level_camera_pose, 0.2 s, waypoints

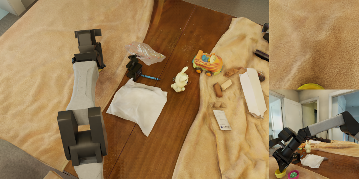R -161 708 495, -8 73 68, 99 0 13, 16. Camera 752, 0 88 47, 100 0 0
R460677374492573568599500513016

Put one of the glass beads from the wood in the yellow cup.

R460675374491571570599500512012
